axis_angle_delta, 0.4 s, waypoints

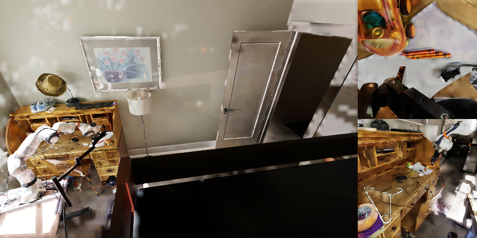R 505 -579 105, 42 3 -91, -25 96 -9, 84. Camera -1436 -919 1466, 79 -31 -53, -37 -93 0

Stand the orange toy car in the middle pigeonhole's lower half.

position: -0.7 -6.8 -2.0; rotation: -0.62 -0.41 0.67 2.9; gripper: 8.4
